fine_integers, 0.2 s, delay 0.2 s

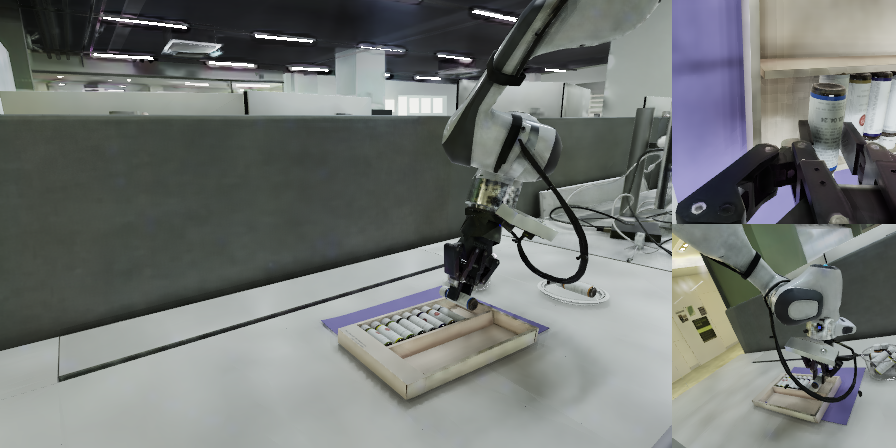R 588 -82 53, 3 37 -93, 9 92 38, 23. Camera 150 499 354, 80 -55 -22, -57 -82 -2
58791,-8230,5306,1498,30652,5974,2262

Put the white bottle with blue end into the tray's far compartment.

59118,-8358,3481,1575,30440,5959,0
